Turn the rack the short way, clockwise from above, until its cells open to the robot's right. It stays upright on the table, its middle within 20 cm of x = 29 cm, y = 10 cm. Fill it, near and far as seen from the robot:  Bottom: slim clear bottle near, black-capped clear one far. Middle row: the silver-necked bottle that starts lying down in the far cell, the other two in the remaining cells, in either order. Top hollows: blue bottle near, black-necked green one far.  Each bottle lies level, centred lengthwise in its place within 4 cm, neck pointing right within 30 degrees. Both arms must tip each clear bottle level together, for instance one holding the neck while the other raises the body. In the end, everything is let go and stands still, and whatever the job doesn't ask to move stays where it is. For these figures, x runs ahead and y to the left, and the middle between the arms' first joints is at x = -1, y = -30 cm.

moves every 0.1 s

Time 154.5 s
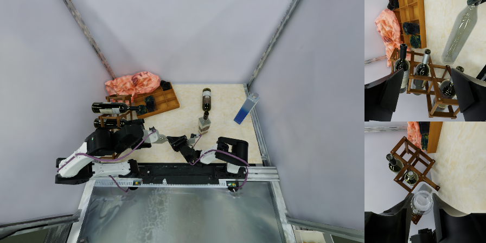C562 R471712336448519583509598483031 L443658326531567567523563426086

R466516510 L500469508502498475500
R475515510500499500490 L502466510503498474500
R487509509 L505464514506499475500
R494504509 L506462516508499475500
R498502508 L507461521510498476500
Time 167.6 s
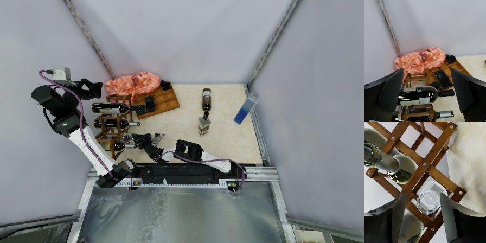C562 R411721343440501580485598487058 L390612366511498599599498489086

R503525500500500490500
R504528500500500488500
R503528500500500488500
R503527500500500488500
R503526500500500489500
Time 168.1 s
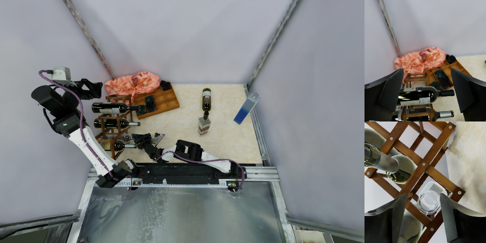C562 R411722343440503580487598487058 L390612366511498599599498489086

R504519500501500493500
R504510500501501497500
R512504498
R519499495501501502500
R531500490
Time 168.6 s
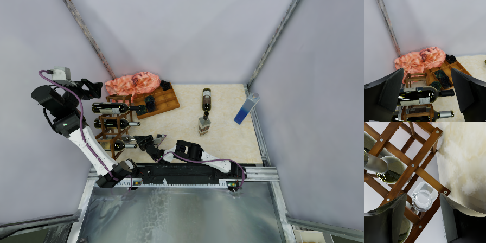C562 R414728342440506580493599487058 L390612366511498599599498489086

R536488487501501503500
R538491483501499498500
R537498480502497492500
R534493487504494487500
R531487493506492483500
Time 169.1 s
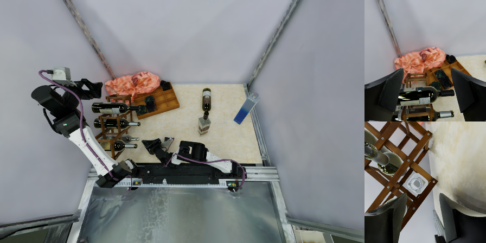C562 R427731335438510578501599487057 L390612366511498599599498489086

R531476501508489480507
R531465507510488479506
R534460514511487479509
R536462517512487478505
R537469515511486476508
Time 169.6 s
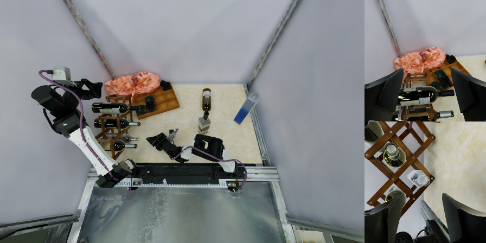C562 R441718337431519570527596500068 L390612366511498599599498489086

R538476512511485474505
R539478510511484474508
R541478510511484474505
R543479510511484474508
R544479510511483474505
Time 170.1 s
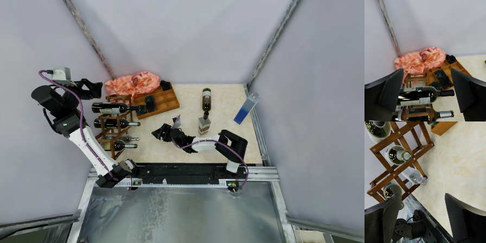C562 R455705343427529562549585519078 L390612366511498599599498489086

R545478510511483475508
R545476510511483476505
R544469510512483477506
R543465509513482479500
R545465508513482479500
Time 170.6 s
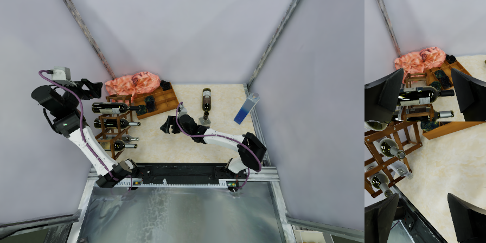C562 R471694349426540554564567538086 L390612366511498599599498489086

R547467508512482479500
R549469507512482479500
R551469505512481480500
R553470503512481481500
R554470502512482482500
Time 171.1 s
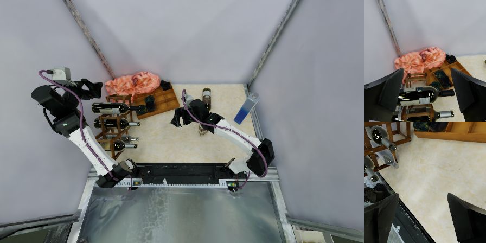C562 R486682355427548548568547556086 L390612366511498599599498489086

R552474499512482482500
R551477496511482483500
R538485493508485487500
R539487492507485488500
R541487491508485488500
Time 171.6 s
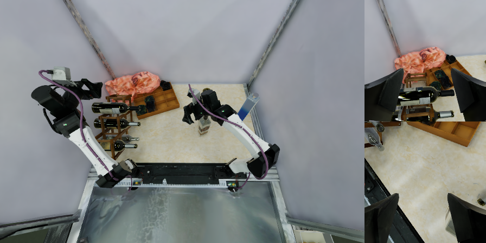C562 R503675358430558542564525573086 L390612366511498599599498489086

R538485493508488490500
R541484493509488491500
R541485491508489492500
R539486492507490493500
R535487493506492494500
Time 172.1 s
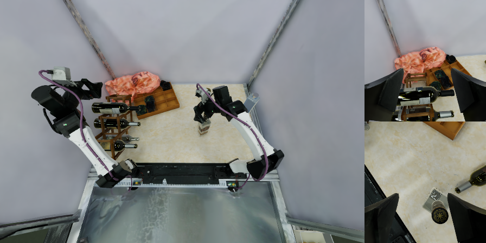C562 R518672358433563540559511580086 L390612366511498599599498489086

R528488491506492495500
R524489491505494497500
R520489492504495498500
R517488493503496499500
R511488493503497500500
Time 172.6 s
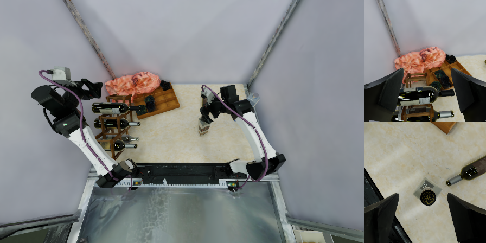C562 R526671358436565540555504583086 L390612366511498599599498489086

R509489494502498501500
R509490494
R511489495502499501500
R511488496
R509488496503500501500
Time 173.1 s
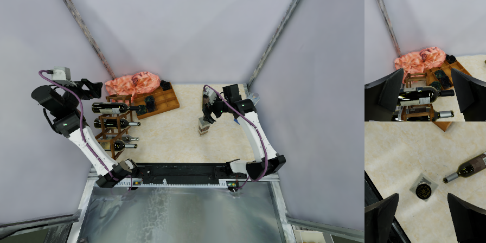C562 R529671358437566540555502584086 L390612366511498599599498489086

R506488495502499502500
R504489494
R503490494
R502490495501500503500
R502490495501500503500
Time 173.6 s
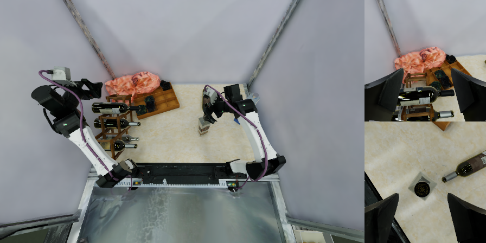C562 R530670358437566540555501584086 L390612366511498599599498489086

R502490495501500503500
R501490495
R500492496
R499497498
hold
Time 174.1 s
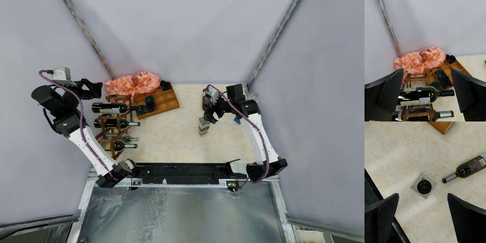C562 R530667357435564541554501584086 L390612366511498599599498489086

R500503501
R501503501
R500503501
R500503501
R500503501
R500503501
R500502501
R500502501
R500502501
R497509504 L505504500500499500500
R495515506501500500500 L510509501500497500500
R492524509502500500500 L520518500500495500500
R490529512503499501500 L529523500500494501500
R492517512505500501500 L520517499500493501500
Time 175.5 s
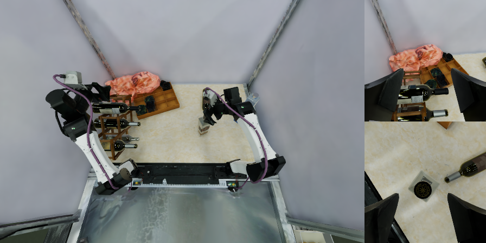C562 R530676358436566539554504584086 L400618366512499599599497488086

R490512511506500502500 L517516499501492501500
R489511509506499502500 L515518501501490501500
R490514507505499501500 L515524503500490500500
R492514504504499501500 L522523502500493500500
R493510502503500500500 L518518500501492500500
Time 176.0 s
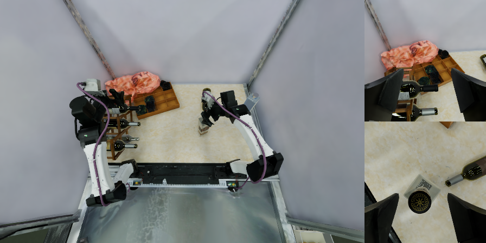C562 R527683360435565539553503585086 L411627364509500600600498491086

R494510501 L521519500502494500500
R495505500 L525521500501495499500
R496501501 L525521500501495499500
R498497502503501500500 L526520500502496498500
R498495502504500500500 L514512501502495498500
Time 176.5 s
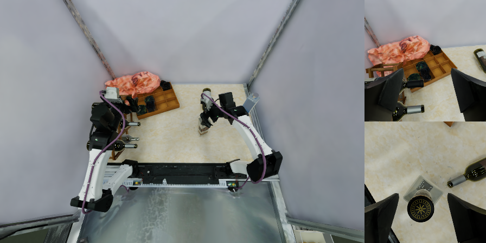C562 R526686360434565538553504585086 L426637362513501599599498487086

R498496501503500500460 L514512501502495498500
R498496501503500500460 L518511500502495497500
R498496501503500500460 L529517498502497496500
R499497500502501500460 L523514499501498496500
R500498500501501500460 L519514499501496496500
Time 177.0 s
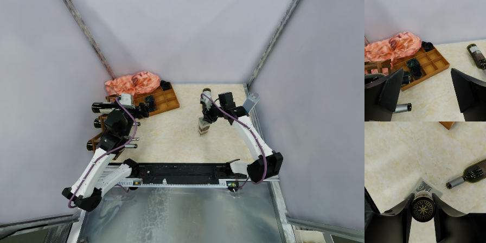C562 R526685360434564539553502585029 L437644360515501599599499485086

R501500500500501500471 L520513499502496495500
R500500500500501500472 L530518497501498495500
R500500500500500500472 L526515497501499495500
R500500500500500500472 L523514498501497495500
L524515498501497495500
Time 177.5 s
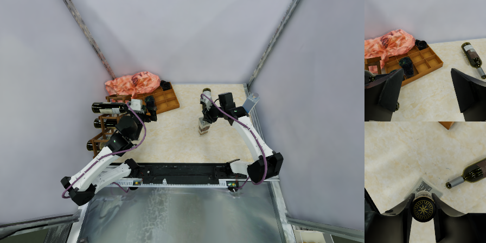C562 R526685360435564540553501585028 L448650358517500599598497483086

L532521496500498495500
L528518497499499496500
L527518497499498496500
L527519496499497495500
L533522492499498495500
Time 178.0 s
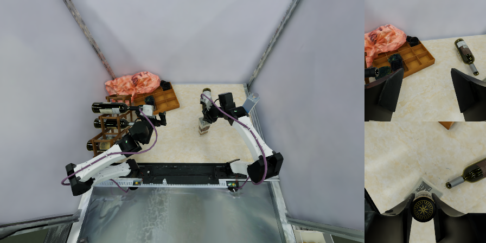C562 R526685360435564540553501585028 L460657355520500598598495480086

L528519494499499496500
R500499502501501501490 L527520495499498496500
R500498504 L527520494500497496500
R500497506502503501490 L534523490500499496500
R499497506502503502490 L529522492499499497500
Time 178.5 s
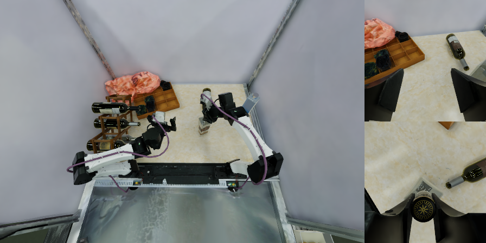C562 R526685360435564540554501584028 L473666351523501597597495477086

R499491508503505502490 L527521493499498497500
R499486509505506503490 L527520492500498496500
R499481511506508503490 L534524489500499496500
R498480510506507503490 L528523491
R498477509507508503490 L527522492499498498500
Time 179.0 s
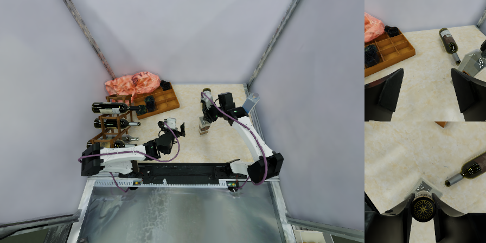C562 R527685361438565544560502580028 L485674347524501597597495476086

R497474508507509504490 L527521492500498497500
R497471508508511504490 L533525490500499497500
R496471508508509505490 L528520491
R496469508509510505490 L528517492500499497500
R496467509509511505490 L530514493501498496500
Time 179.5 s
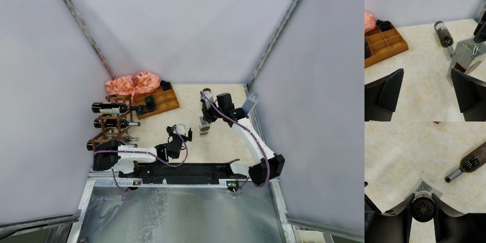C562 R527684361444566550568503573028 L495684344524502597597497476087

R496465509510512505490 L537518491501499496500
R496466510510510506490 L532514493501499497500
R497463511511511506490 L531514494502499497500
R498462511511512506490 L532512496502499496500
R497460511511513506490 L539516496502499497500
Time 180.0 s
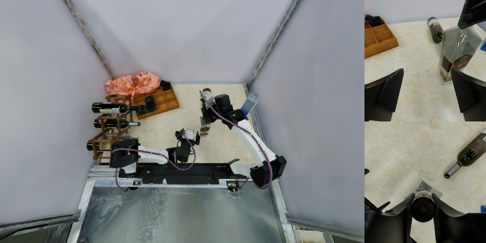C562 R527683360451567555576502565028 L506692341525501597597496475087

R496461511511510506490 L530514496
R497459511511512506490 L527514498502499500500
R498459510510512506490 L524512501502499500500
R498460508510512506490 L526513502
R499461508510511506490 L522514501502499502500
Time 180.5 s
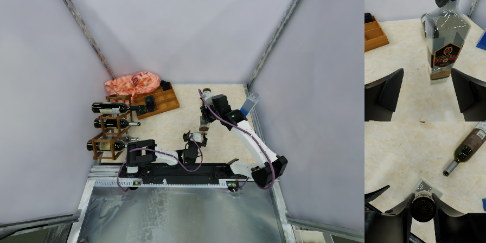C562 R527681359458567561583502556028 L516700341525499597597497475087

R499462507509511505490 L518511501
R499462507508511504490 L515508502
R498462508508511504490 L514507503
R498465509508510505490 L511507502501499502500
R497468511507509504490 L508505502
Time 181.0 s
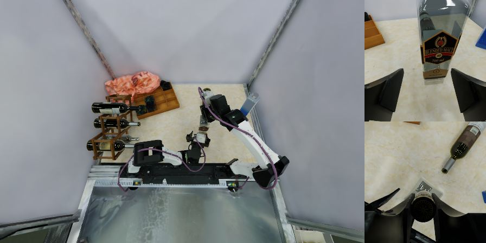C562 R527677358464567564588502548028 L520703342524498597597497476087

R495470511506509503490 L506503501
R493470512506508502490 L504502501
R491471513506507503490 L504502501
R492474514506506503490 L504502501
R495476513506505503490 L504502501
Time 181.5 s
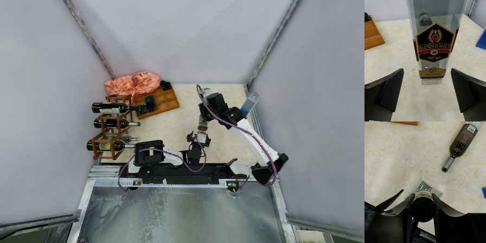C562 R525674358468569565590502543028 L521702342524498597597497476087

R496477512507504503490 L504503501
R496478512507503503490 L502503500
R496478512508503503490 L500503500
R496477512508503503490 L499502500
R495477513508503504490
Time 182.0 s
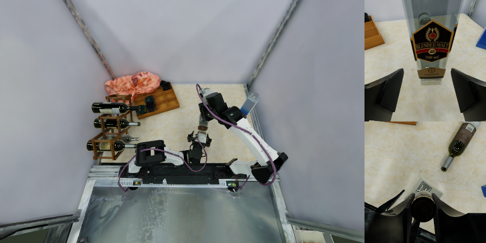C562 R525673358469568566591501541028 L522703342523498597597498477087

R496479512507502504490
R497485510506502503490
R497492507504501502490
R498496505
R498498503
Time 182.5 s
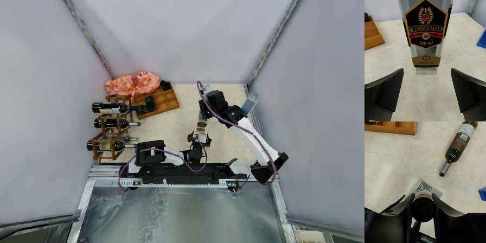C562 R525669361469564570592501540028 L521703342523498597597499477087

R498498502
hold
hold
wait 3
L502500508
L505500517500501500500
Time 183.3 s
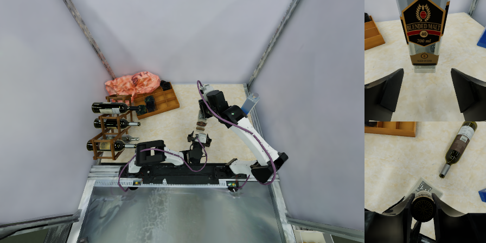C562 R524668361469563571592501540028 L522703342523498597597499477087

L508500527500502500500
L511501536
L511503541500503501500
L511504541500503501500
L510502534500503501500
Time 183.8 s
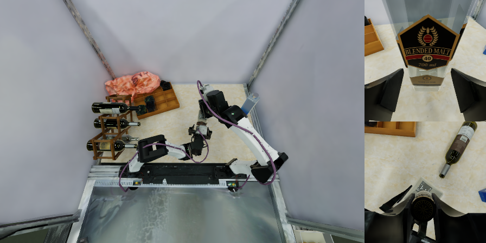C562 R524668361469563571592501540028 L523703356521498598598499479087

L509501528
L508501517
L507501509500503500500
L506502504500503500471
L505502503500502500471
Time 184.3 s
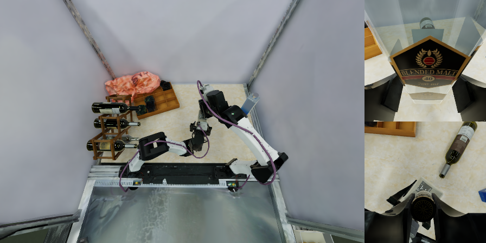C562 R524668361469563571592501540028 L524703360522498597597499478070

L504501503500502500479
L503501503
L503501503
L503501503
R492499500498500507490 L498507501498503505500
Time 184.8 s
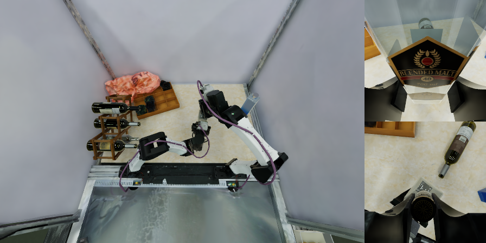C562 R525668362469563571592501539028 L525703361523498597597499477060

R484498501497500514490 L493513499496505511500
R480500502495501520490 L481517497494507518500
R475501503494502527490 L469521495492508523500
R469502503493501532490 L458522493491508528500
R467501502493501534490 L454522492490508530500
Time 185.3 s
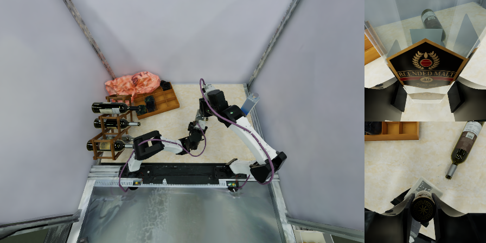C562 R523672364465562570593515533028 L518706362527507596595512472061

R468498502493501535490 L453518491490509531500
R468495501493502536490 L453515490491510531500
R469493500493502537490 L453512490491510531500
R470491500493501537490 L454511489491510531500
R471489499493501537490 L456508489491511531500
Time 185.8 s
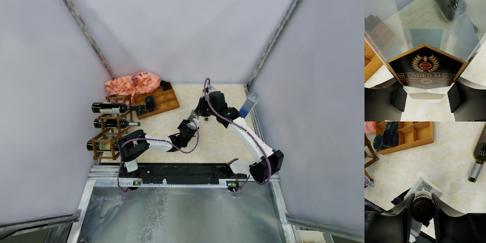C562 R517677367453557568587543524028 L503709363529526592586535464061

R471487499494501538490 L456506489491511531500
R472485499494501538490 L456503490492511530500
R472484499495501538490 L457502490492512530500
R474482498495501538490 L458500491492512529500
R474481499495501538490 L459498491491512528500
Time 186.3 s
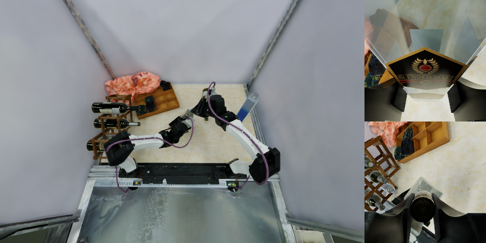C562 R511683369444547568572568512028 L488709364525543587570554454061

R476479499496501537490 L461496491491512528500
R477477500496501537490 L463494493491511527500
R477475502498501538490 L466491494492512527500
R477474503498501538490 L466490496491511527500
R477474504499500539490 L467490497491511527500
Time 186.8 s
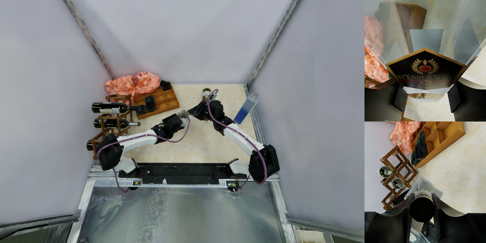C562 R506687370438536569551586500028 L476705365518556581549566443061

R479473505499500539490 L468489497491511527500
R481472505500501539490 L470487498491511526500
R483470505500502539490 L471485498491511526500
R484471504500502538490 L474483499491510525500
R485474503500503536490 L476482501491510523500
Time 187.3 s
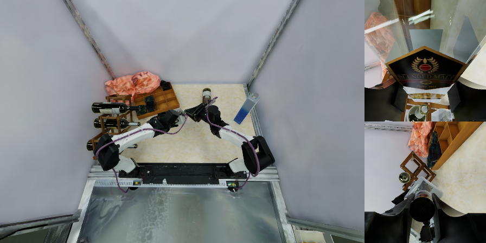C562 R500691373433523570523597490028 L466700369507566575525571434061

R487479502499502532490 L482484502492508520500
R490485501498503528490 L487487504493507516500
R493489499499502522490 L494491503495506512500
R494491496499501518490 L498492503497504508500
R498487495501500514490 L501493500499504504527
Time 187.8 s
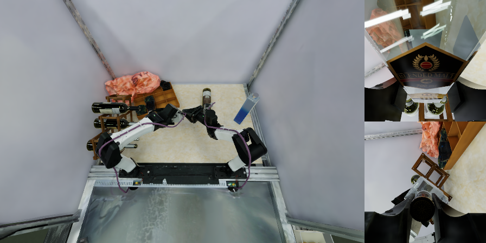C562 R496695375432514572504599484028 L462697371498572569509569428063

R500484494502500511490 L503494500500503501527
R502484494503500510490 L500497497500501501520
R504485494502500509490 L495498494500499503500
R505487494501500508490 L492492487500498504500
R505489494500500508490 L491487480499497504500
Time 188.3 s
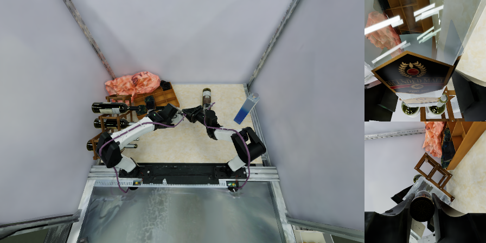C562 R496693375431511572501599486028 L462698370499574567506567426086

R506489494500500508490 L492475472501497503500
R506489495500500508490 L494465468503496501500
R507487496501501508490 L494464470504496500500
R506487496501501508490 L494464475506496499500
R506487496501501508490 L493469480506496499500
